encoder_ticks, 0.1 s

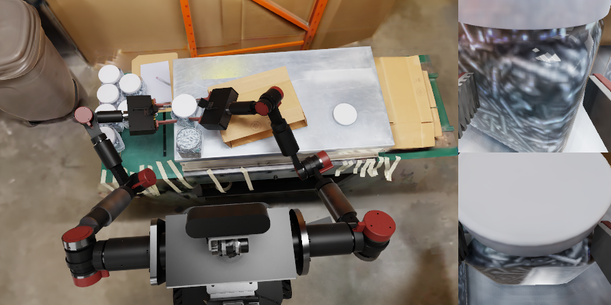R joints 152 -103 -110 -67 45 82 -29, 483 89 271, 30 75 -59, 93 -37 0, 67. L joints -127 -103 64 -85 -56 114 71, 491 182 235, 11 -96 -25, -99 -11 0, 56. Camera -6 -3 1303, 29 -2 -96, -7 -100 0
3779,874,797,1288,2556,2984,1717,67,606,874,2771,1080,1412,3344,2857,56

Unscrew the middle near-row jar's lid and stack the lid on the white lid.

3829,876,845,1418,2640,3015,1542,50,605,873,2771,1081,1410,3346,2858,54
